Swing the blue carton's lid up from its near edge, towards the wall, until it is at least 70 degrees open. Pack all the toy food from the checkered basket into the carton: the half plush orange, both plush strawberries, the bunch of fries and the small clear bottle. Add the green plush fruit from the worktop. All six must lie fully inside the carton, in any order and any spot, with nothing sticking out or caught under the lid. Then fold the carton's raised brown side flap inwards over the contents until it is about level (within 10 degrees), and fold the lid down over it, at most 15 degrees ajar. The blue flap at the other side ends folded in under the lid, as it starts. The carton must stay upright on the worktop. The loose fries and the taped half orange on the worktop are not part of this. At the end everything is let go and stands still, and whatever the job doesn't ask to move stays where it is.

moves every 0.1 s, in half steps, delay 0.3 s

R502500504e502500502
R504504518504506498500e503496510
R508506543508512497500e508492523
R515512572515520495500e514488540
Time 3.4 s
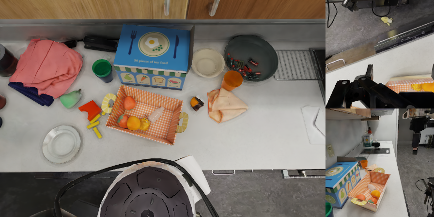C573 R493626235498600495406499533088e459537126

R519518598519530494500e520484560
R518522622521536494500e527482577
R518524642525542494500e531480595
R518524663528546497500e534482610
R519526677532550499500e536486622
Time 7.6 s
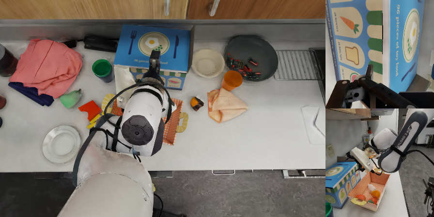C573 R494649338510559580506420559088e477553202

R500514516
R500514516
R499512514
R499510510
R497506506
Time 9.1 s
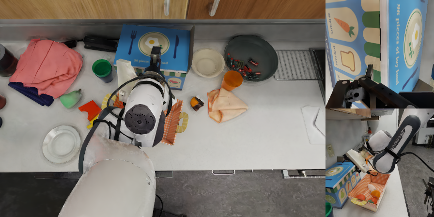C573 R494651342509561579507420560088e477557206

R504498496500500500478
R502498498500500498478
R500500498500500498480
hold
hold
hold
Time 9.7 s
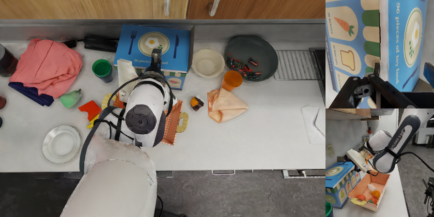C573 R494651342509561579507420560066e478557206

hold
hold
hold
hold
hold
hold
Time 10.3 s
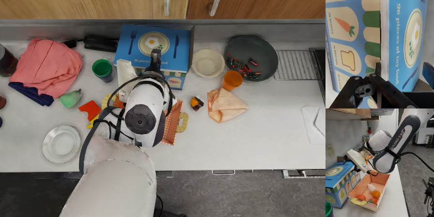C573 R494651342509561579506421560066e478557206

hold
R500494498
R500488500
R500484500
R500480502504500500500
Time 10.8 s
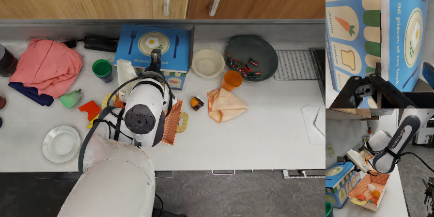C573 R494652342510561579506421560066e477557206

R500478502504500500494
R500476502504500500494
R500476502504500500492
R500474502
R500474502
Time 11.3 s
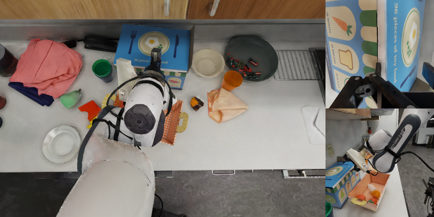C573 R494650343510560579506420560063e477556205

R500476502
R500476500504500500500
R500478500
R500478500502500500494
R500476500502500500494
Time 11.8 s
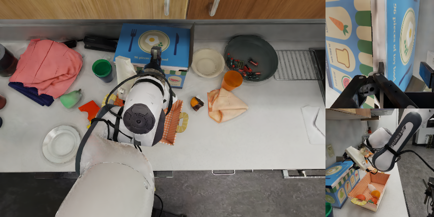C573 R494647343510559580506419558058e477555204

R500482496502500500526
R499490492500500500532
R499508488498500502530
R497522486496500502516
R497528486494500501500
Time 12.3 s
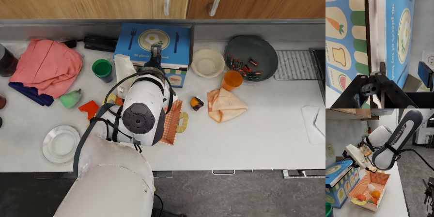C573 R494644344510557581506418557061e477555204

R499526490
R500524496
R500524502
R501526508496500502500
R501526510
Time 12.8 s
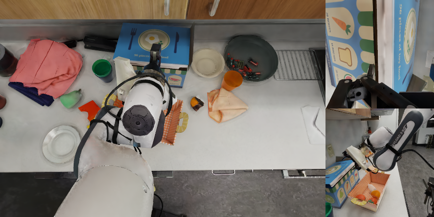C573 R494646342510559580506419559084e477555203

R501526514
R502522518
R502518518
R502512520
R502510518
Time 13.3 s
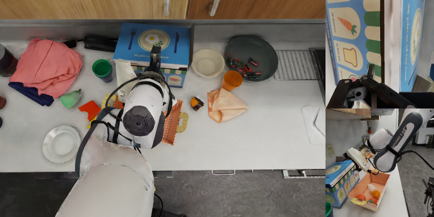C573 R494650341510560579506420560084e477555204

R502508518
R502508518
R502508518
R502508516
R501506512
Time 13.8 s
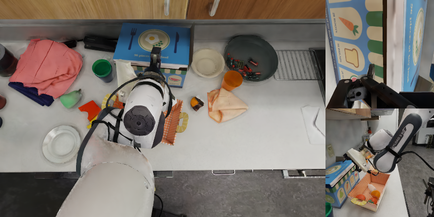C573 R494650342510560579506420560084e477556205

R499504506
hold
hold
R498498498
R498498498
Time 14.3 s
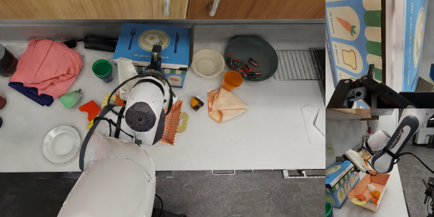C573 R494651344510560579506420560084e477557206

R498498496500500500475
R498498496500500500475
R498498496500500500477
R498498496500500500494
R498498496
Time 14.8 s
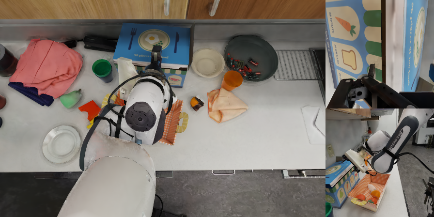C573 R494652344510560579506420560065e477558207

R498498496
R498498496
R498498496
R500498496
R500498496
R500498496
R500498496
R500498496
R500494498
R500492498
R500490498
R500488498
R500490498500500500495
R500490498500500500495
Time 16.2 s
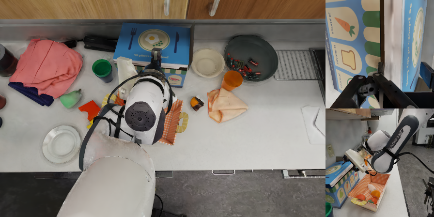C573 R494651344510560579506420560059e477557206

R500490498500500500494
R500490498
R500490498
R500490498502500500500
R500490498
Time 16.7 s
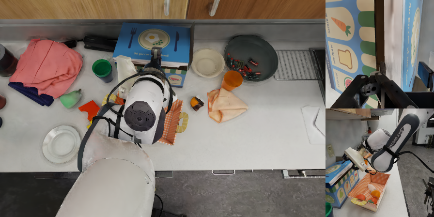C573 R494648345510559580506419559052e477557206

R500490498
R500488498502500500495
R500488500502500500495
R500492496500500500532
R501496494500500500537
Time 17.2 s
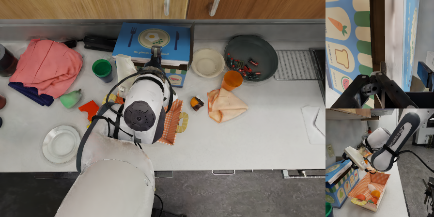C573 R494647345510559580506419558052e477556205

R501506494496498500535
R501514494496498502521
R502518496494498501508
R504520502
R505520507
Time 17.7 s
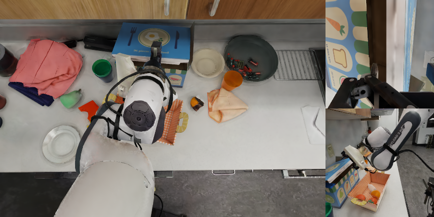C573 R494646345510558580506419558085e477556205

R505520511
R505520515
R504520517
R504520517
R506518517
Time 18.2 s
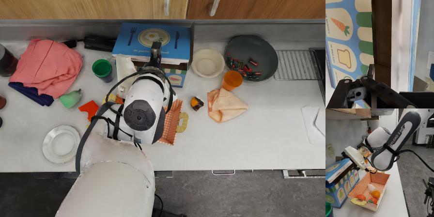C573 R494647344510560579506420560084e477556205

R506516517
R506514519
R506514519
R504512518
R504508517
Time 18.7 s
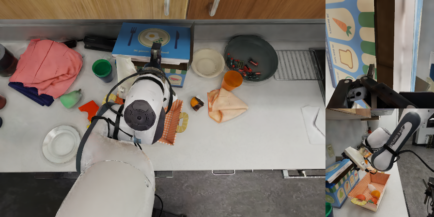C573 R494648344510561579507420560084e477556205

R503504510
R499500506
hold
R496496498
R496498496
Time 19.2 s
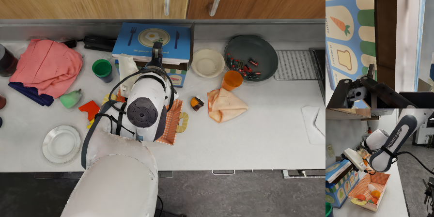C573 R495650346510560579506420560084e478558207

R498498496
R499498494
R499498494
R499498494500500502467
R499498494500500502467
R501498494500502502469
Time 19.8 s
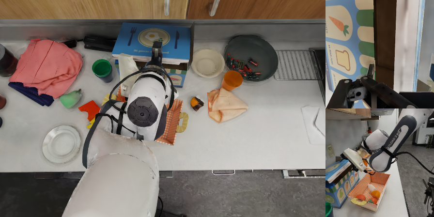C573 R495650347509560579505420560084e478559207

R501498494500502502487
R499498494
R499498494
R499498494
R499500494
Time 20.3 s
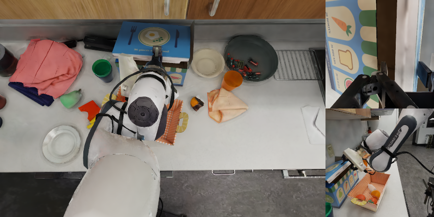C573 R495650347509560579506420560051e479559207

R498498496
R498498496
hold
hold
hold
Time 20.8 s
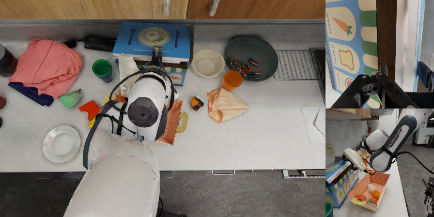C573 R495650346509560579506420560051e479558207

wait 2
R502494502
R502488504
R501468508502500498493
R503452512506502499493
R504430520512502497494
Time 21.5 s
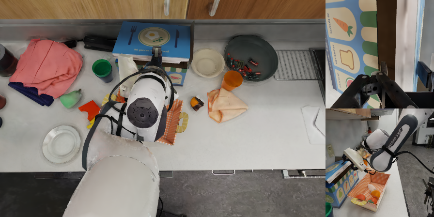C573 R495649346509560579506420560051e478557206

R503416528520504498500
R506406539526504497500
R508402547530504497500
R510404561532504497500
R511406571534506497500
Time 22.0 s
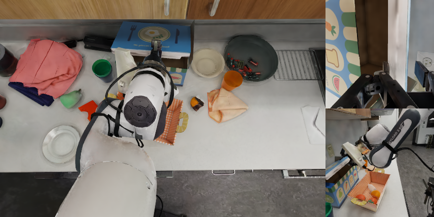C573 R494639348510555583505417555045e477555204

R514412586535506495500
R514420600537504495500
R515434614537502495500
R518446622539502494500
R522460627535502495500
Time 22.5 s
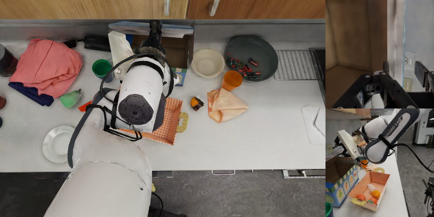C573 R495620355512539591504408539045e476556205

R520468628531502495500
R516482602522502496500
R515488594516502498500
R514492588512502497500
R513494574508502497500
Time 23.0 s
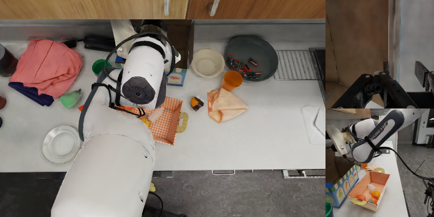C573 R496610372512524596503403524045e477566214

R512494559508502497500
R511500533504502498500
R509506513500502498500
R504516478490502499540
R499524448482502500540
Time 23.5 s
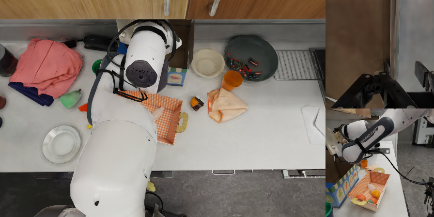C573 R497608382512520597502402520045e477575220

R499528432478502502540
R496534415474502501528
R497538411472502501515
R498542413474502501500
R500540422476502502500
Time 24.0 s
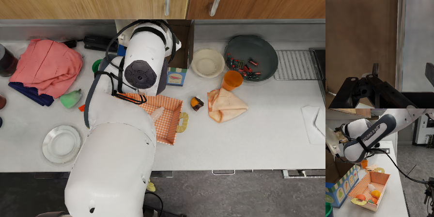C573 R496610377512527596503404526086e477570217

R500536436482502502500
R501530448484502502500
R502526460488502501500
R505522468490502501500
R504520474492502501500
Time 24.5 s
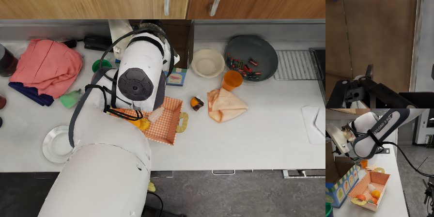C573 R495614366511538592504408538088e475560209

R504518476492502501500
R506516478492502501500
R506514478492502501500
R506510482494502501500
R507506489
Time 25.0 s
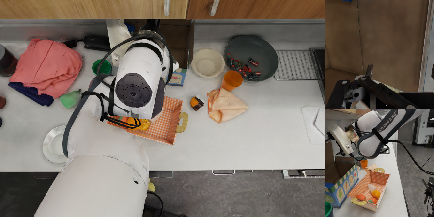C573 R494618360511543589504410543088e475556205

R507504493
R508504497
R508504497
R508506499
R506504499
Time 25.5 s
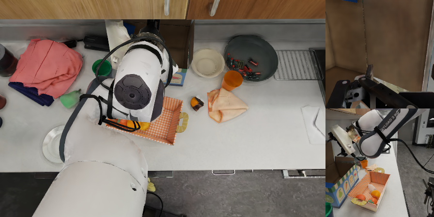C573 R494618358511545588505411545088e475555204

R504502500
hold
hold
hold
hold
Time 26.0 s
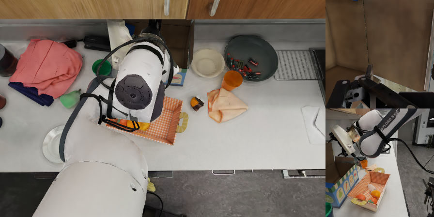C573 R495619358512546588506411546088e475555204

hold
hold
hold
R502504498500502502500e496500502
R507516495493504505500e496498500
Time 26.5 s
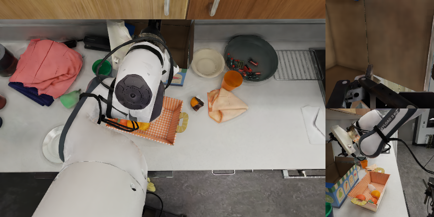C573 R494619358512546588505411546088e475555204

R509534487487510515500e496496496
R516554477478516524500e499494494
R519570466471522533500e499490490
R519582450464528541500e499488486
R516592435459534548500e500484482
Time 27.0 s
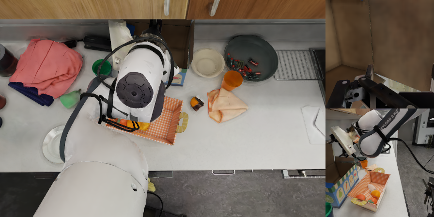C573 R495623357512550586509414550088e475554204

R510600419455538554500e502482478
R501602402450542555500e502480476
R493602389446546557500e502480474
R480594377444550557500e502480474
R470584369442552555500e502480474
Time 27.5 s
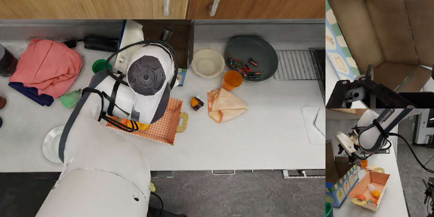C573 R498640347507574567540437566088e475553202

R463572364441552553500e502480474
R455558361441552549500e502480474
R453544365443550545500e502482474
R452530371446548539500e502484476
R453520381449544533500e502486478
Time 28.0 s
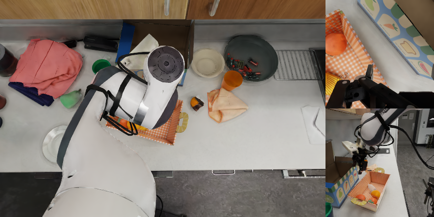C573 R491658324490594532573485567088e476550198

R458510395453540528500e502488480
R466504412460534522500e502490484
R476500433468530515500e501492486
R490500455479524508500e501494490
R502500476488518503500e501496494
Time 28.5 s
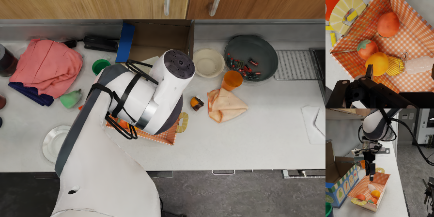C573 R479664301469595503584526547088e476547194

R511500489492516499500
R515502495494514497500
R516502498496512496500
R518502500496512496500
R518502500496512496500
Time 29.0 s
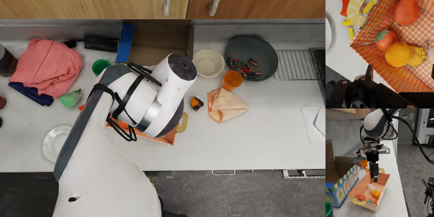C573 R475663294462592495585537538088e476546193

R518502500496510496500
R514502499498506496500
R510502501
R506502501
R504502500
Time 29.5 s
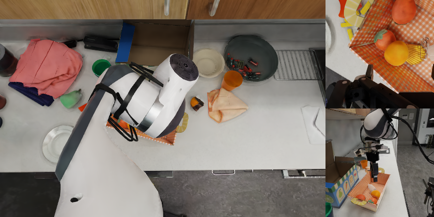C573 R476663293462592495587537534088e476546193

hold
hold
hold
hold
hold
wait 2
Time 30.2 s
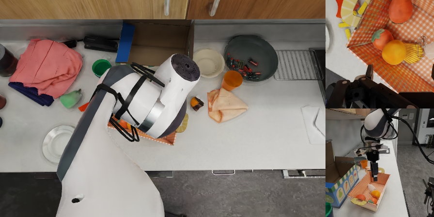C573 R477663293463593496587536533088e476546193

hold
hold
hold
hold
R490528497
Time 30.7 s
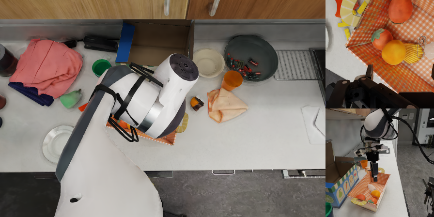C573 R477663293464593495587536533088e476546193

R478556496500498502500
R476562496
R468578499
R467580505501498506500
R467576511501498506500
R467570513503498508500
R468560515503498510500
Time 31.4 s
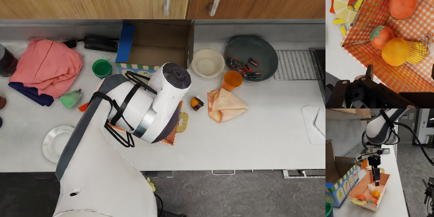C573 R475671291465594495588534533088e476547194

R472550515503498510500
R476542516503498510500
R478534516503498508500
R478532516505498509500
R478530516505498509500
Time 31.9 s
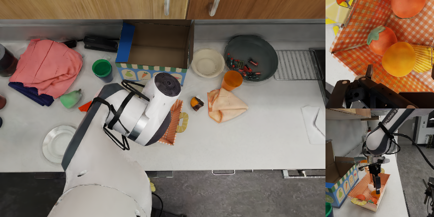C573 R471681290466594494588534533088e475550198

R479528514505498511500
R481526514503498510500
R483524514503500510500
R485520515503500508500
R485518515503498508500
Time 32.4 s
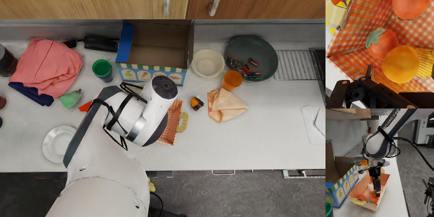C573 R470684290466594494588534533088e475551200

R485516515503498508500
R485514515503498508500
R487512515503498508460
R489510515503498508460
R491510513503500508460
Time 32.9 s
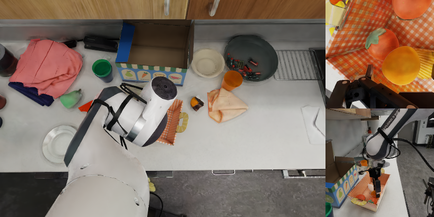C573 R470685290466594494588534533088e475552200

R492508515503500508460
R493508513503500508460
R493508513503498506460
R495508514503498506460
R495508512501498506460
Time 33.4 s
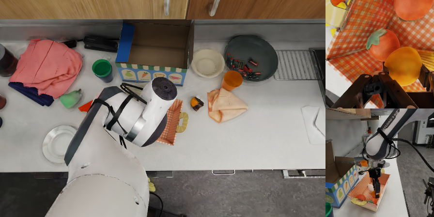C573 R469686290465594494588535533046e475552201

R497506512
R499504510
R499502506
hold
R498496500
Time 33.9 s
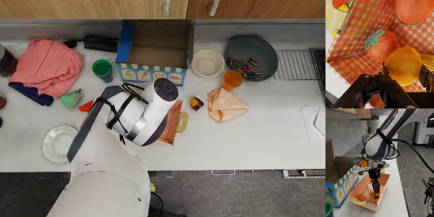C573 R468687291463593495587536534046e476553201

R498494498
R498494496
R499494494
R501496494
R500496496
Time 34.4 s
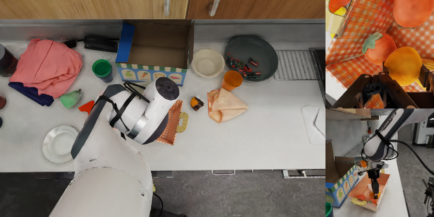C573 R468687293462592495586537534046e476554202

R500496496
R500496496
R500496498
R500496498
R500496498
R500496498
R500496498
R500496498
R500498496
hold
R500500496
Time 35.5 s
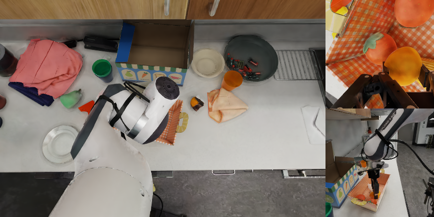C573 R468687292462592495586538534046e476553202

R500502496
R500502496
R508486497
R514470497
R527440509506502497490
R538416522511502493490
R546402549523502486490
R550400567534500481490
